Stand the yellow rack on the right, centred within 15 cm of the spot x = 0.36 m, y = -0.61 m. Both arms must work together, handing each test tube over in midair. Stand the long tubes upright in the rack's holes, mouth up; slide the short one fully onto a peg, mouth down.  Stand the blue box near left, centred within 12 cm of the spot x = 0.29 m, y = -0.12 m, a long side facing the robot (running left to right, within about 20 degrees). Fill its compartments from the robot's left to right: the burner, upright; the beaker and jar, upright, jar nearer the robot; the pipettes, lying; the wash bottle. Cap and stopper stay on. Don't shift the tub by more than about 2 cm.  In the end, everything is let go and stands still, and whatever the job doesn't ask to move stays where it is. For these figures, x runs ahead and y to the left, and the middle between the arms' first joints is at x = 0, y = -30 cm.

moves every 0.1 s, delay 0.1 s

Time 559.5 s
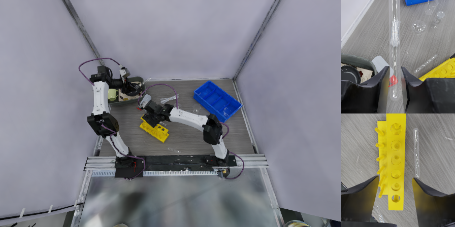C560 R463707349451581532555500583059 L440670393583542537541499409018

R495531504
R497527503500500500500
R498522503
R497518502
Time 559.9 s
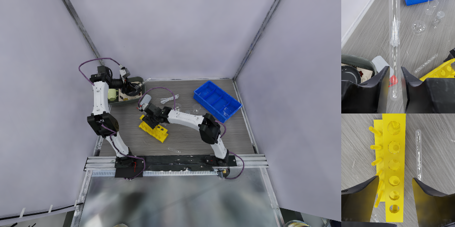C560 R461714350451581532555500583059 L440670393583542537541499409018

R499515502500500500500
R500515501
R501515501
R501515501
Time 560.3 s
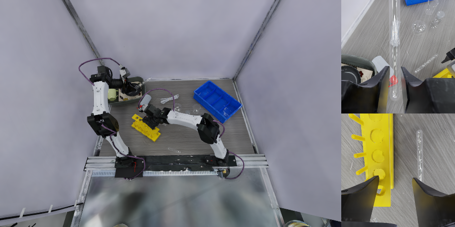C560 R461717350451581532555501583059 L440670393583542537541499409018

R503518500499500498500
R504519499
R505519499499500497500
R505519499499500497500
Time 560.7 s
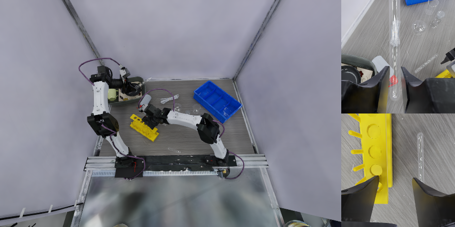C560 R460717350449580532555501583059 L440670393583543537541500409018

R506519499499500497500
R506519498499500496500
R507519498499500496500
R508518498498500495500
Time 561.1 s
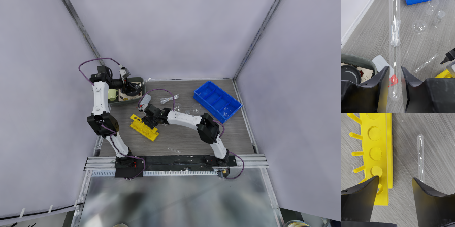C560 R459717351448579533555501583059 L440670393583543537541500409018

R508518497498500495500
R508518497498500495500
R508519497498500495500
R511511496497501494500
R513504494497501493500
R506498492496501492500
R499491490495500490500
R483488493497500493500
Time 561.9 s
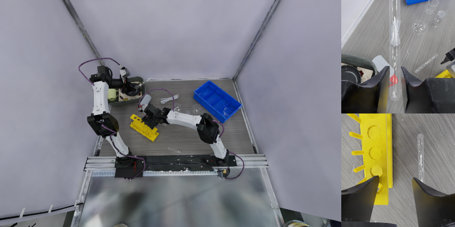C560 R459717351450581532555501583059 L440670393583543537541500409018

R471486498500500498500
R464484498502499503500
R467483497503500504500
R473488500503501504500
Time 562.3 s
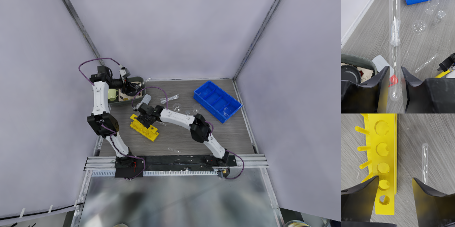C560 R451717352452582530554501584059 L440670393583543537541500409018

R479495501502501502500
R482499501
R484499501
R488494499502502502500
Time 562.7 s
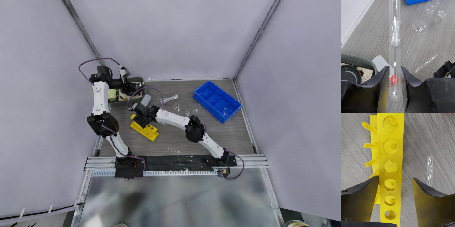C560 R444720353451582529553501585059 L440670393583543537541500409018

R492491497502502502500
R495489497502502502500
R495490498503502502500
R495493498502502502500
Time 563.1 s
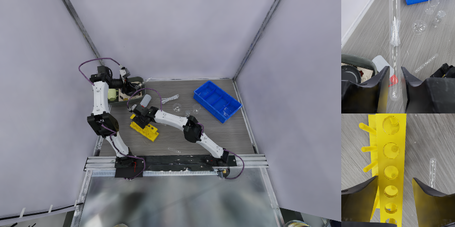C560 R443722353452583529553501585059 L440670393583543537541500409018

R496496498502502501500
R496498498
R496497498
R496495498502501502500
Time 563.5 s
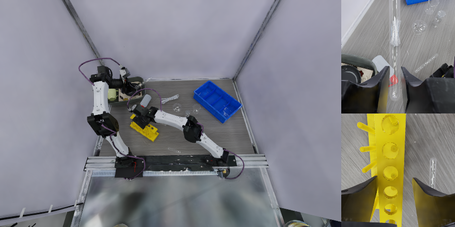C560 R443723353452583529554501584059 L440670393583543537541500409018

R495493498502501502500
R495493498502501502500
R495492498503501502500
R495491499503501502500
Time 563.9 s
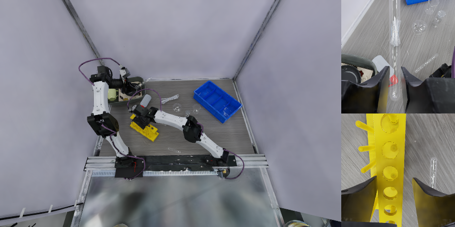C560 R443724353453583529554501584059 L440670393583543537541500409018

R495491499502501502500
R496492499502501502500
R497492501501501502500
R497492502
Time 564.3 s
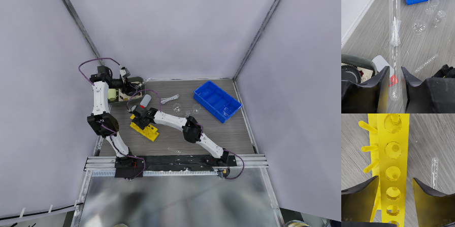C560 R443724352453583530554500584059 L440670393583543537541500409018

R498493502
R498493502
R498494501
R499495501
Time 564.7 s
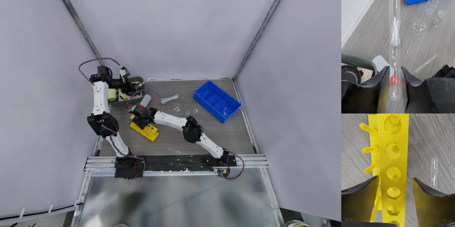C560 R442723352453583531554500584059 L440670393583543537541500409018

R500496501
hold
hold
R501499500500500501460
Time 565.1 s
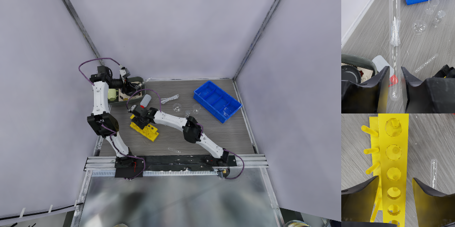C560 R442722353452582531554500584059 L440670393583543537541500409018

R501499500500500500460
R501499500500500500460
R501499500500500500463
R501499500500500500463
